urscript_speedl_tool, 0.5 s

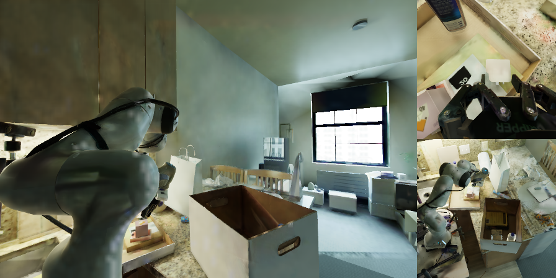R -367 436 954, -47 88 9, 19 0 98, 59. Camera 498, 0 -1 100, 100 1 0

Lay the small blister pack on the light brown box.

speedl(in_tool([0.010, -0.001, -0.056, 0.00, 0.00, 0.00]), a=5)
rq_move(83)
